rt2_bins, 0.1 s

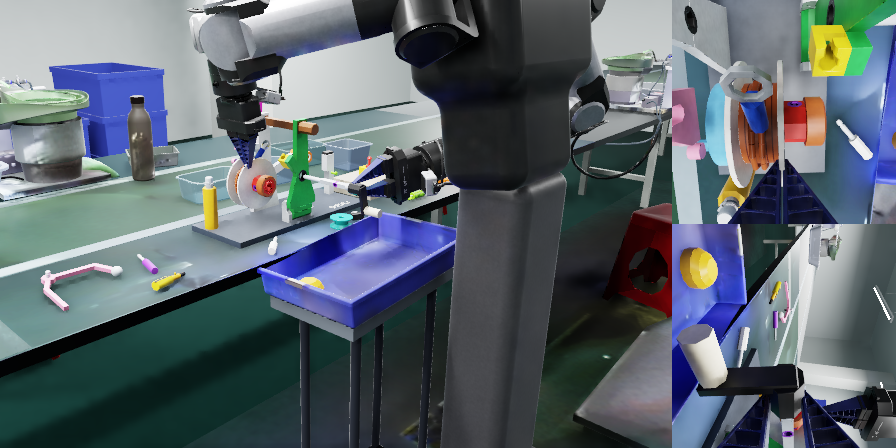R 244 57 117, 24 95 -21, 0 21 98, 24. L 448 177 154, 0 -22 -98, -100 -3 0, 4. Camera -569 1004 473, 64 -69 -33, -73 -68 1

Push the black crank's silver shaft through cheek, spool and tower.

0 128 128 128 128 128 128 255 128 126 128 128 128 128 255
